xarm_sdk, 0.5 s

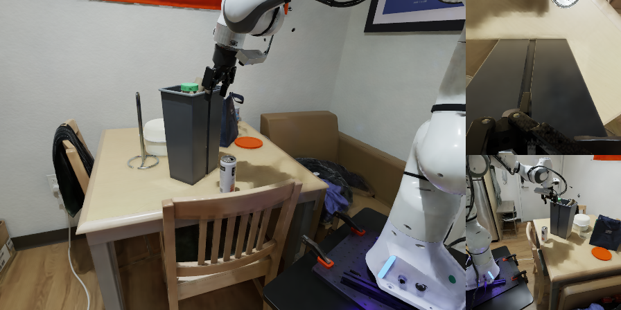R 599 134 344, 23 9 -97, -34 94 1, 88. Camera -55 641 525, 67 -61 -42, -66 -75 5
arm.set_servo_cartesian([599.5, 134.4, 344.1, 179.5, 14.2, -160.2])
arm.set_gripper_position(848)

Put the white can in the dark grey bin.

arm.set_servo_cartesian([552.2, 121.6, 258.1, 180.0, 16.2, -159.9])
arm.set_gripper_position(850)
